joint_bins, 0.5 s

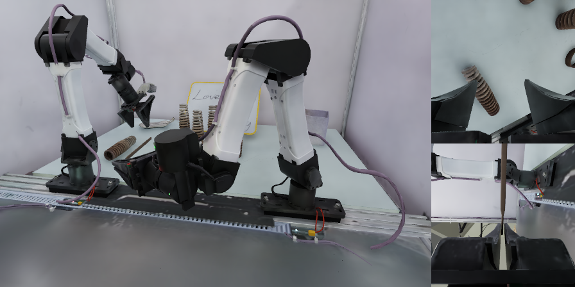R joints 128 108 39 64 75 91, -117 102 154, 61 79 -3, 5 -7 -100, 4. L joints 3 90 65 -43 21 21, 325 272 109, 36 -35 -87, -40 -89 19, 82. Camera -598 -197 403, 92 17 -36, 18 -98 0

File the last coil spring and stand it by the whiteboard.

128 128 128 128 128 128 0 130 161 164 73 95 106 245
